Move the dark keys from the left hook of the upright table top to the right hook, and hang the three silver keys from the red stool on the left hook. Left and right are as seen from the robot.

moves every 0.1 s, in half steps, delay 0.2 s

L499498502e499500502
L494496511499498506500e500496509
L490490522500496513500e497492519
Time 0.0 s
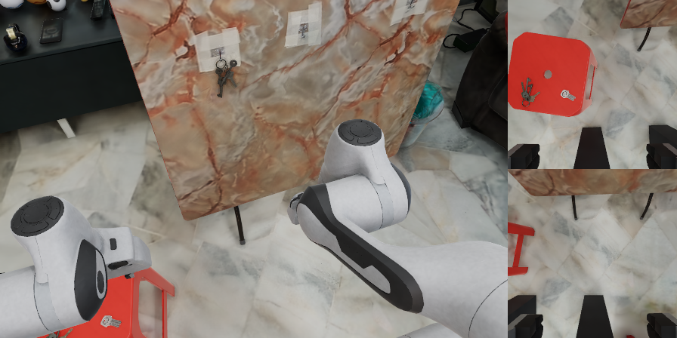C556 R541687349500600500595500532077e578601240 L425685311500600501596500529078e459601200

L485486535497494521500e496486532
L486482547497494526500e493484542
L485476560500494530500e493482551
L489472574505494532500e492482557
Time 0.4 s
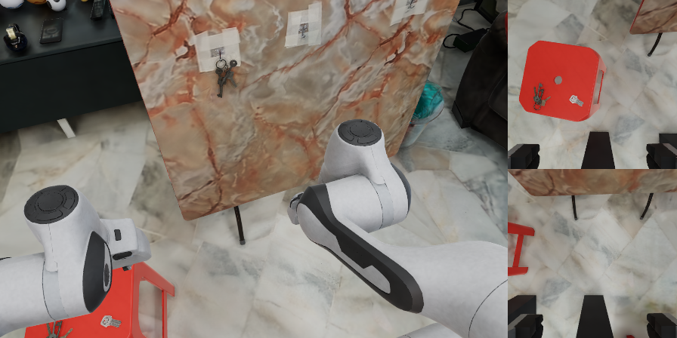C556 R541687349500600500595500532077e578601240 L423682316489599501594510532078e459599204

L494468583508494536500e492484561
L503468595511496538500e490484569
L516466609517498536500e489486576
L527468617522500535500e487490579
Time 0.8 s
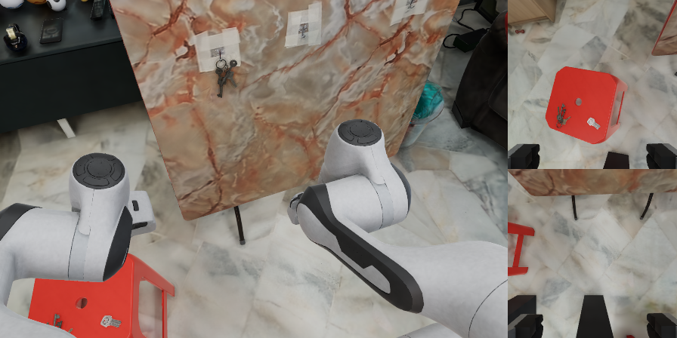C556 R541687349500600500595500532077e578601240 L421676331465594504588531537078e457596215

L540468624528502531500e488494580
L556468628533504527500e489498583
L571472629536508522500e491502584
L582474626536510517500e489506583
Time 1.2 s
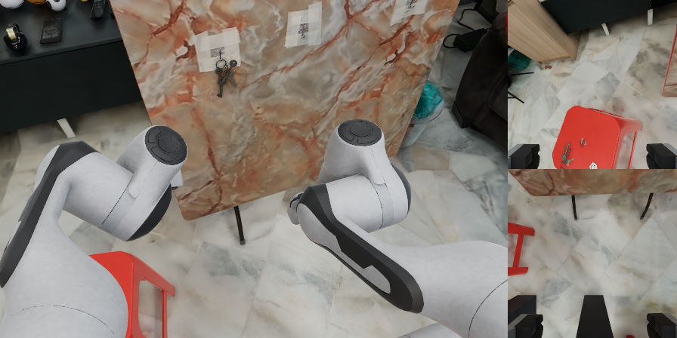C556 R541687349500600500595500532077e578601240 L428669355445581521579544543078e455594230

L593478621540512510500e490510581
L599480615541514504500e491514579
L605482605541516500500e493516576
L605484596537514495500e493518571
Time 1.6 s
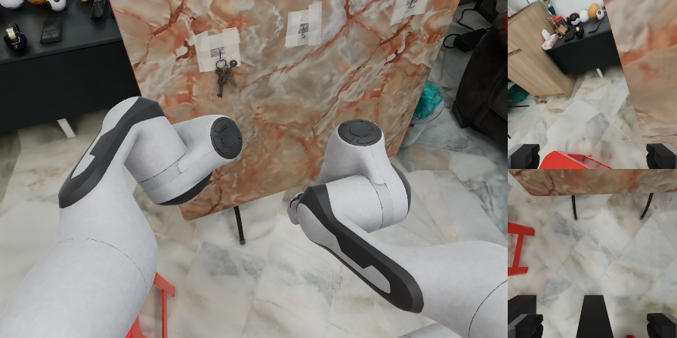C556 R541687349500600500595500532077e578601240 L447663380440566546579538548078e453595246

L605484584535514490500e493520567
L599486574532514488500e492522561
L589488562530514487500e492520553
L579490552526512485500e495520547
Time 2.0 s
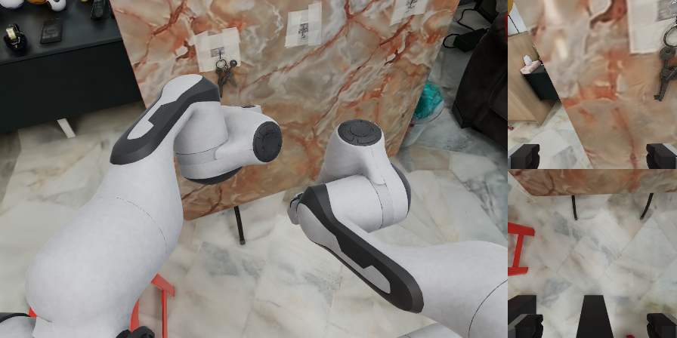C556 R541687349500600500595500532077e578601240 L471659400451552570587519546078e452599261

L568488542521512486500e495518538
L551490532517510489500e495514529
L538494523512506491500e497512523
L520498513507504495500e497508514
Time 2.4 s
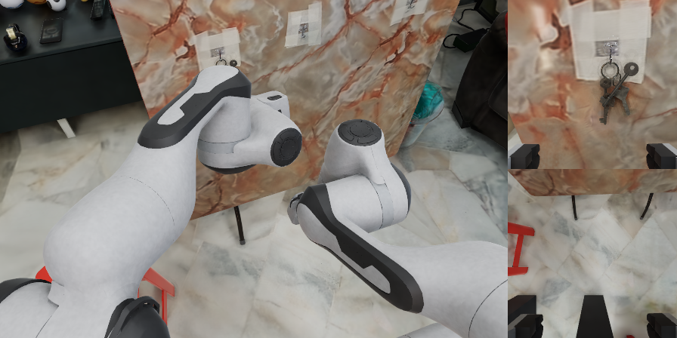C556 R541687349500600500595500532077e578601240 L485657408461545580591505541078e452602268

L508500507e499504506
hold
hold
hold
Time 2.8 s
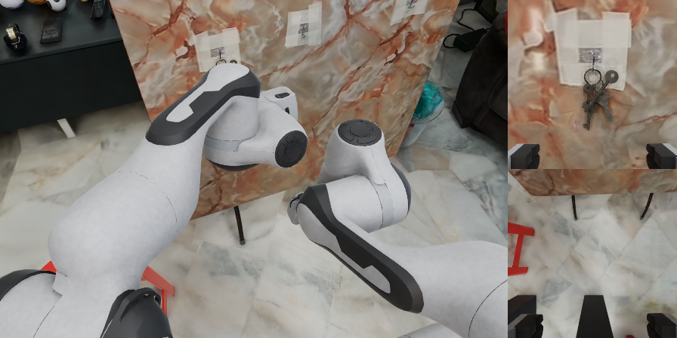C556 R541687349500600500595500532077e578601240 L489656410464542583592500539078e451604271

hold
L498488529500500500460
L497474555500500500460
L495472563500500500468
L497478555497500501490
L500478546499500502509
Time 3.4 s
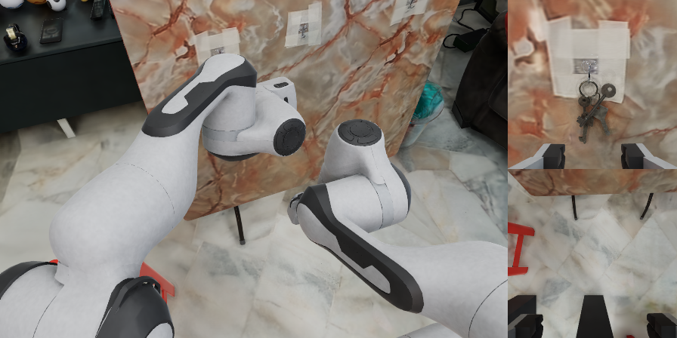C556 R541687349500600500595500532077e578601240 L488653417465542584592500539031e451606275

L500478546
L499488536
L496494528
L496496520
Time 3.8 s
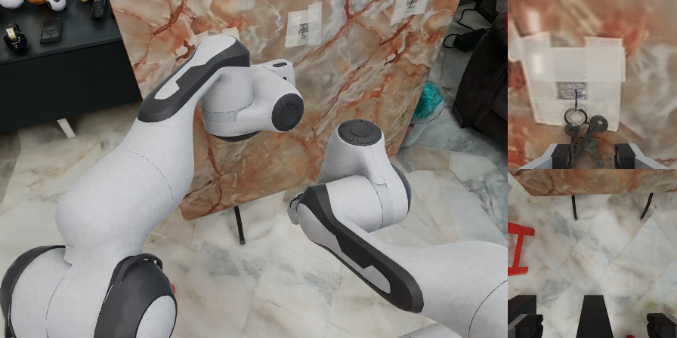C556 R541687349500600500595500532077e578601240 L487649427465542584592500539031e450612283

L496500520
L498502517
L497500514
L496502512
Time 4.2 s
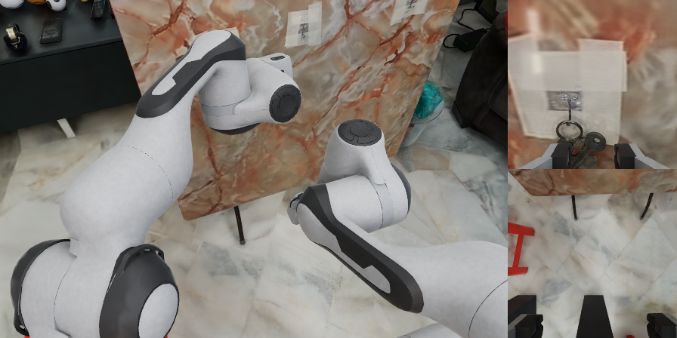C556 R541687349500600500595500532077e578601240 L487649431464542584592501539031e450614286

L495506513
L495506513
L498502508
L498498504
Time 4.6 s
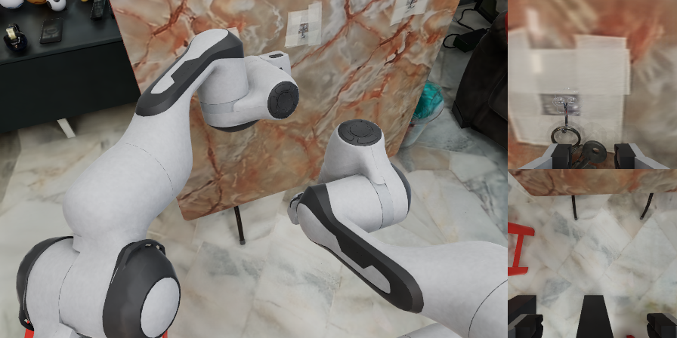C556 R541687349500600500595500532077e578601240 L486650433464542583592501539031e450616288

hold
hold
hold
R500500500500500500460 L500498500500500500469
R500500500500500500460 L500498500500500500469
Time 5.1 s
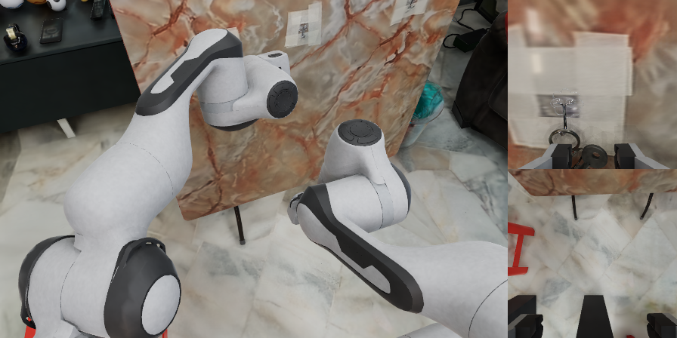C556 R541687349500600500595500532077e578601240 L485650434464542583592501539031e450617288

R500500500500500500464 L500500500500500500483
R500500500500500500485 L500500500500500500483
R500500500500500500507 L500500500500500500483
hold
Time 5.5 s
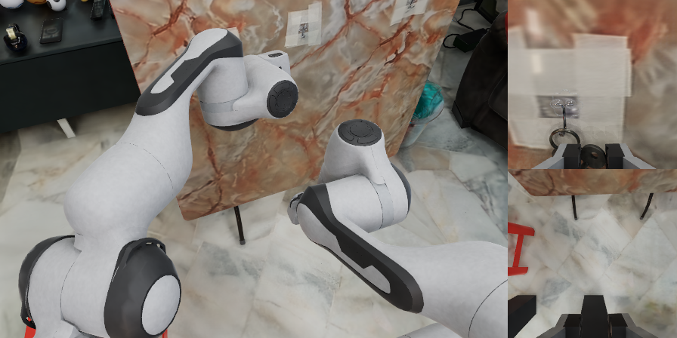C556 R541687349500600500595500532021e578601240 L486650434464542584592501539018e450617288

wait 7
L501492498
L501482498
L503476490
L504476484
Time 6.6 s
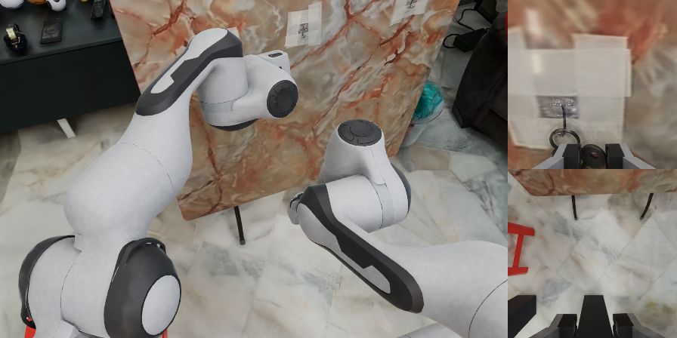C556 R541687349500600500595500532026e578601240 L486649434464542584592501539018e450616288

L511488463
L517496448
L517502439496496495490
L514504441492492489490
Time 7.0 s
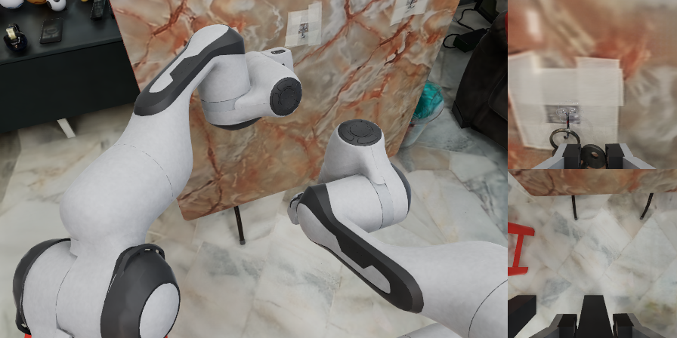C556 R541687349500600500595500532026e578601240 L487646430465542584592501539018e450614285

L504508459485484481490
L499512472482480474490
R488486518508488502500 L499514481480480473490
R474472536518474505500 L501512482480482473490
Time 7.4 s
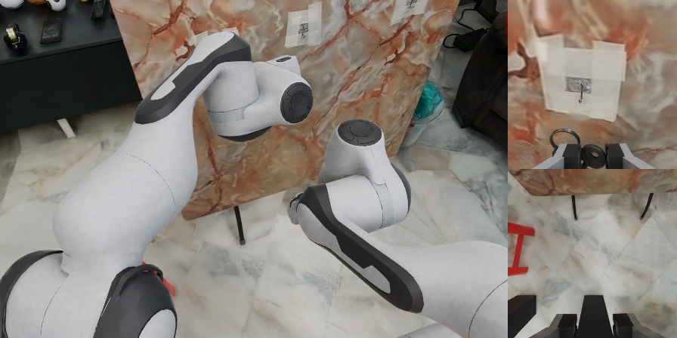C556 R541687349500600500595500532026e578601240 L490647420463551578588494546017e451609278

R466464545521470507500 L500512479479482475490
R470468543519470508500 L503510479479480475490
R471468546517470507500 L503512479480480473490
R469468545519470506500 L504514480480480473490
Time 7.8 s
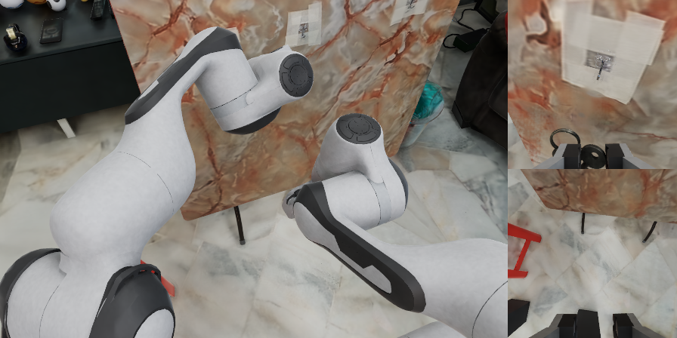C556 R535681355495599511588499548026e580600241 L490650416464568564579485560017e450609279

R469468545519470506500 L502512480480482473490
R470468543519470506500 L503510479480480473490
R469466545519470508500 L503510479480480473490
R466466545519470508500 L503512479480480473490
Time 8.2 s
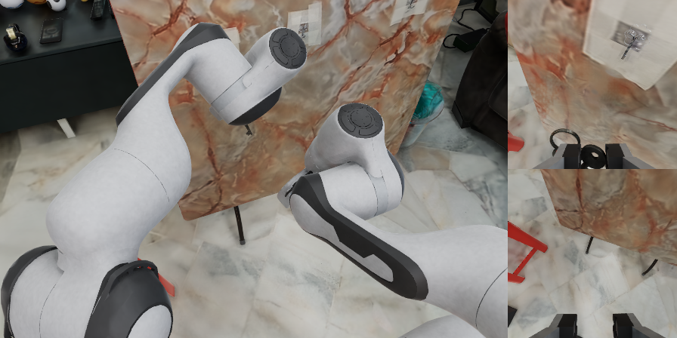C556 R529674364487596523575494566026e581599245 L490653412470582549566480573017e450610281

R467470544519470508500 L503512479480482473490
R469468545519470508500 L502512480480482473490
R468468542519472508500 L503510479480482473490
R472470539515474506500 L503508481483482477490
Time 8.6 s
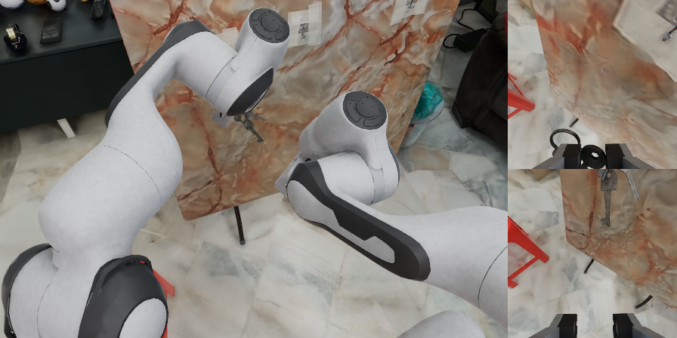C556 R522667373476591533559487580026e583598251 L490655408481593533550480584017e448611282

R480480528511482506500 L503506486488488484490
R485484524509486505500 L504504488491492488490
R487486520510486503500 L504504488491492488490
R483486518507486504500 L500504491491492488490
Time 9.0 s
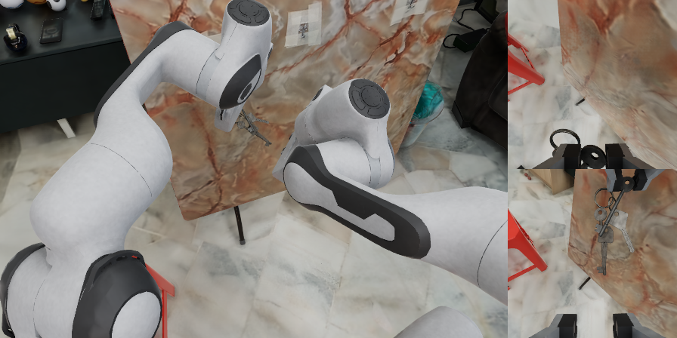C556 R518662380467587537546480587026e585597257 L491657405492597522538483591017e446613284

R487490516505490503500 L502502492494492490490
R491492513505492503500 L504502493495494493490
R493494510504494502500 L504502493497496494490
R496496507 L501504489492492489490
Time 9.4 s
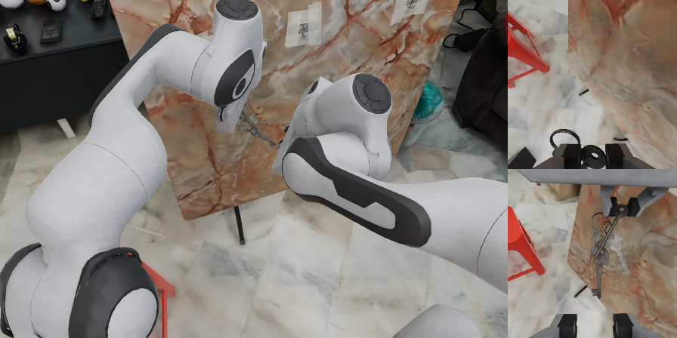C556 R515659383462584539539476589026e585596260 L491658403498599516532485594017e445613284

R499498506 L500506487488488484490
L501508485485488481490
L503504490492492489490
L503500495
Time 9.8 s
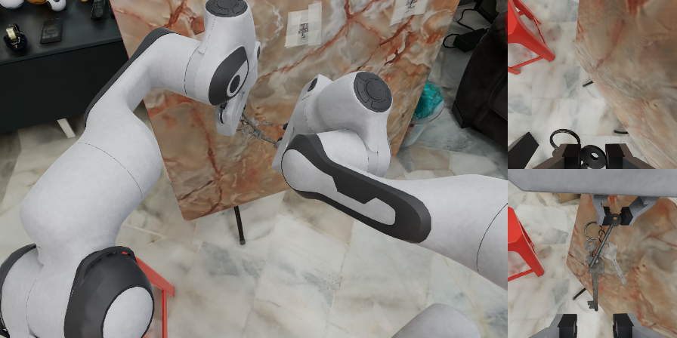C556 R514659384461583539537475590026e585596261 L491659401506599510524489596017e444613284

L504498497
hold
hold
hold
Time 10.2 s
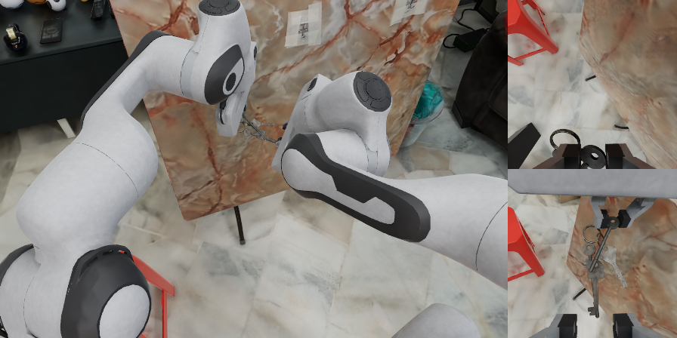C556 R514659384461583539537476590026e585596261 L491660401509599508522490597017e443614285

hold
R490520510504498497500
R483538518505498496500
R480546524505500496500
R490526515
R495512509
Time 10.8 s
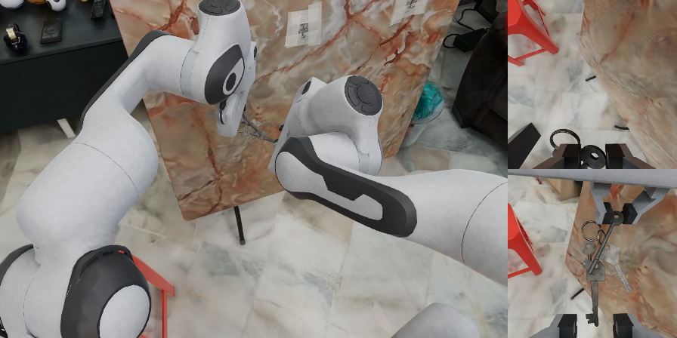C556 R512664386462583540535473590026e583595264 L491660401509599508522490597017e443614285

R493514508503498499500
R490520510
R491518509
R497508505
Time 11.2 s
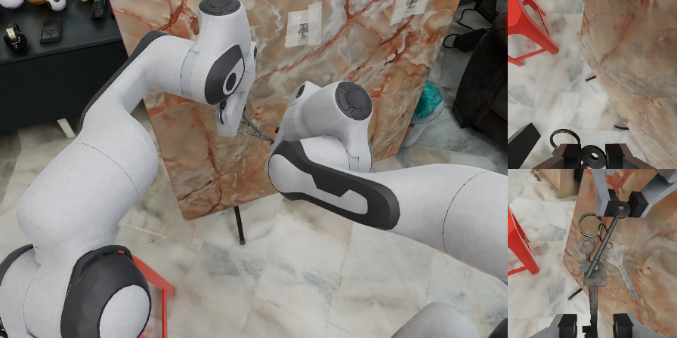C556 R510668389463583541535472589026e580595268 L491660401509599508522490597017e443614284

R497508505
R494510506
R493514508
R494510506
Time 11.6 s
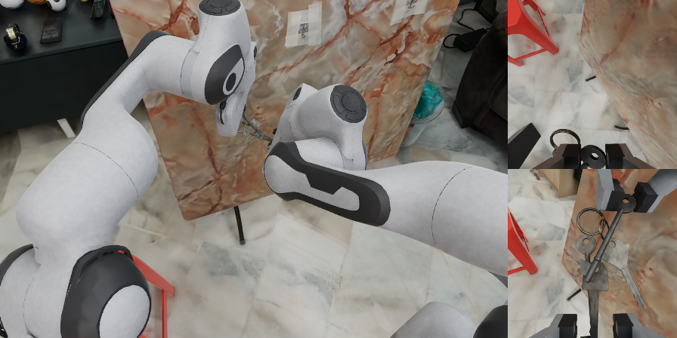C556 R509670390463583541534471589026e578594271 L491660401509599508522490597017e443614284

R498504504
hold
hold
hold
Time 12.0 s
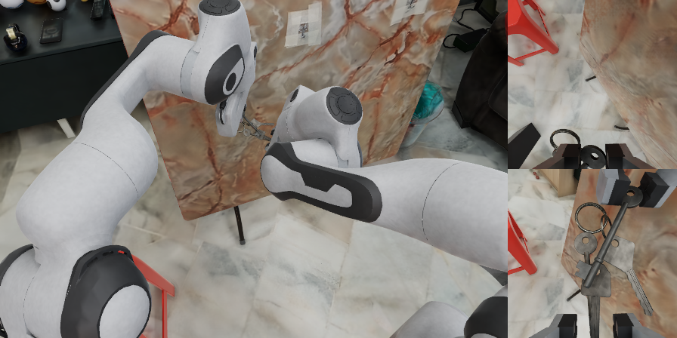C556 R509672391463583541535471589026e576594272 L491660401509599508522490597017e443614284

hold
R499502497500500500495
R499502497500500500495
R499502497500500500495
R501500498500500500495
R501500498500500500495
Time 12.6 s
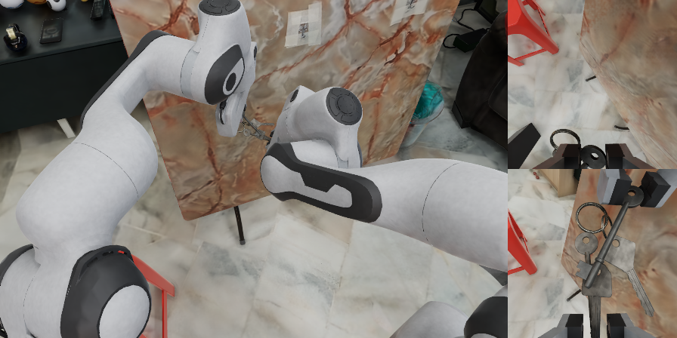C556 R508672391463583541534471589020e576594272 L491660401509599508522490597017e443614284

R501500498500500500495
R500500500500500500495
R500500500500500500495
R500500500500500500495
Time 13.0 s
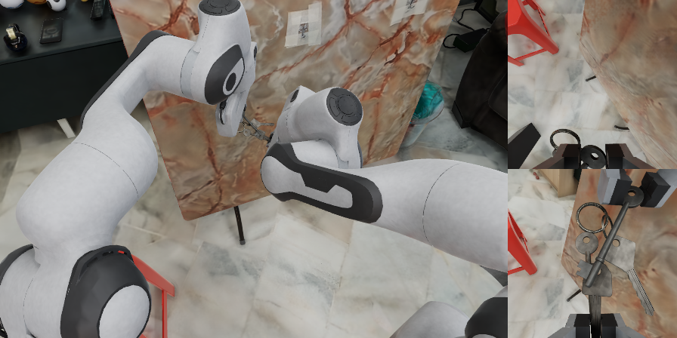C556 R509672391462583541535471589007e577594272 L491660401509599508522490597017e443614284

R500500500500500500495 L500500500500500500515
R500500500500500500508 L500500500500500500515
L500500500500500500515
hold
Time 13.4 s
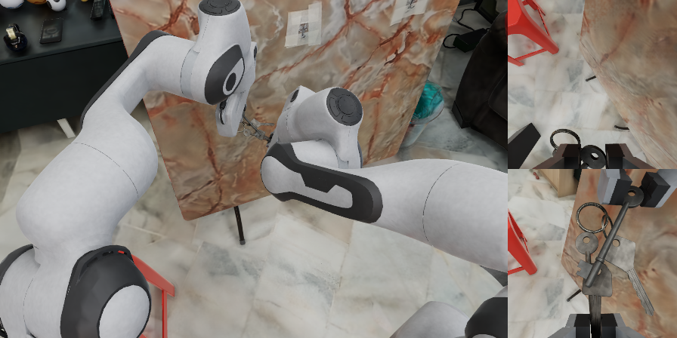C556 R509672391462583541535471589007e577594272 L491660401509599508522490597025e443614284

hold
hold
hold
hold
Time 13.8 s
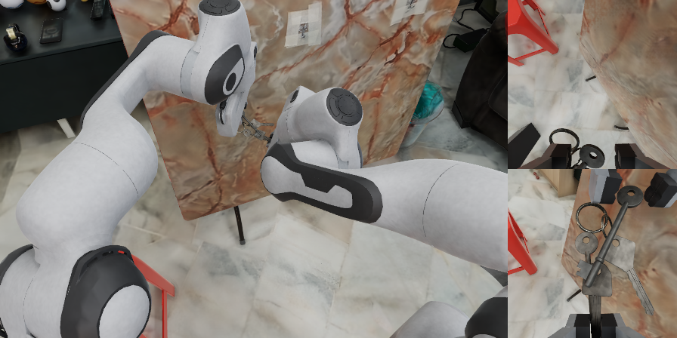C556 R509672391462583541535471589007e577594272 L491660401509599508522490597031e443613284

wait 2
L493480496
L489458492
L476454482500506500500
L469470477497512501500
L460500469495524504500
L456514465494534506500
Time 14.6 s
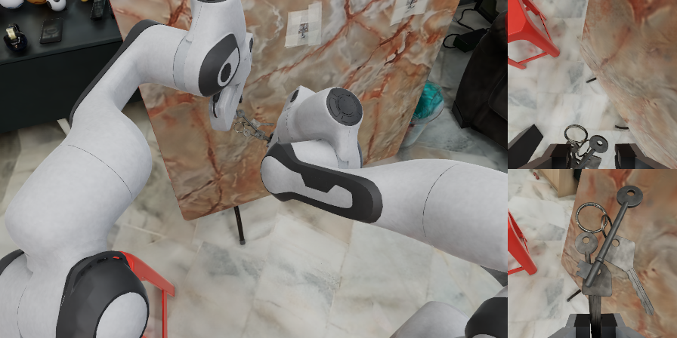C556 R509672391462583541535471589007e577594272 L488652398508599508524490597031e442611281

R522496519499502502500 L461518463497532505500
R546494536498504504500 L466518470498526504500
R562494550498506504500 L471520473498524504500
R536498531 L484514482496516503500
